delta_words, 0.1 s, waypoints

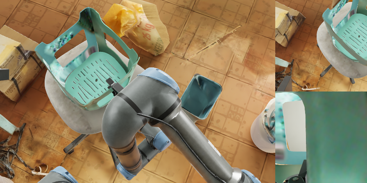R -107 1209 512, -67 4 74, -3 -100 3, 57. L -395 823 384, 2 89 46, 100 1 -6, 88. Camera 2052, 0 93 37, 100 0 0

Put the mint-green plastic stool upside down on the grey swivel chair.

R down 6 tipaway 0 close 40
